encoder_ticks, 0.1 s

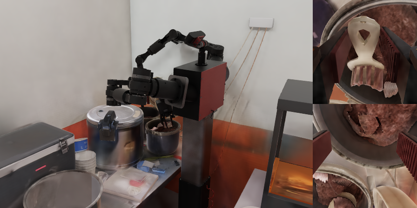R joints 12 62 123 53 -28 59 18, 526 -253 278, -11 -5 -99, 5 -100 5, 70. L joints 3 93 -5 -88 -74 62 108, 216 -130 229, -5 -33 -94, 70 67 -27, 32. Camera -763 1386 1045, 55 -76 -34, -81 -59 0
2184,2758,3447,2653,1731,2721,2255,70,2078,3102,1987,1042,1201,2749,3276,32

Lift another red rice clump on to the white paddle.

2172,2754,3440,2654,1743,2707,2285,71,2079,3111,1968,1098,1127,2757,3343,0
